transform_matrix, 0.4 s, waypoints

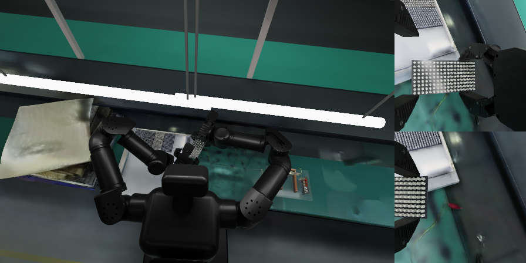R 454 -54 146, 24 13 -96, -38 -90 -22, 68. L 361 10 155, 65 -10 -75, -40 -89 -22, 90. Camera -147 -40 1260, 52 0 -86, 5 -100 2
right matrix: 0.895 -0.377 0.238 0.454 -0.415 -0.900 0.134 -0.054 0.164 -0.219 -0.962 0.146; gripper: 0.068
left matrix: 0.648 -0.396 0.651 0.361 -0.442 -0.891 -0.102 0.010 0.620 -0.222 -0.752 0.155; gripper: 0.090

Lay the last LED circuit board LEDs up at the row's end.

right matrix: 0.892 -0.383 0.239 0.455 -0.420 -0.898 0.132 -0.052 0.164 -0.218 -0.962 0.146; gripper: 0.056
left matrix: 0.649 -0.399 0.648 0.359 -0.444 -0.890 -0.103 0.005 0.618 -0.221 -0.754 0.153
